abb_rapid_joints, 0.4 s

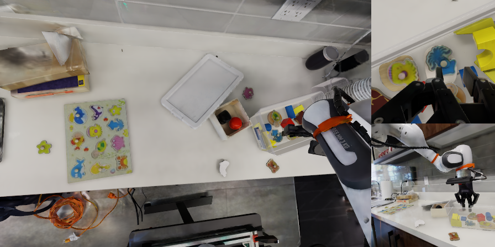R joints 1 25 -39 -110 15 126 -35, 505 -336 90, -8 -1 -100, 16 99 -2, 31. Camera 454 200 700, 16 -17 -97, -4 -99 17
MoveAbsJ [1.5,24.6,-38.7,-110.2,15.2,125.8,-34.6], vmax, fine, tool0;
g_MoveTo 31.2;

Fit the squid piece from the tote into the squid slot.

MoveAbsJ [0.6,25.6,-38.0,-109.3,15.3,126.5,-35.3], vmax, fine, tool0;
g_MoveTo 30.9;
